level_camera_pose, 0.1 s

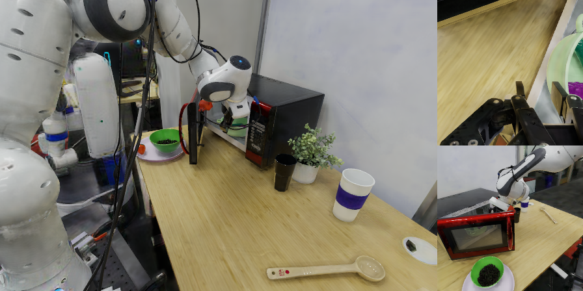R 43 443 915, -8 88 48, 45 -40 80, 36. Camera 596, 1 50 86, 100 -1 0
R511611479492588548545460580036

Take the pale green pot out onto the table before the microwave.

hold
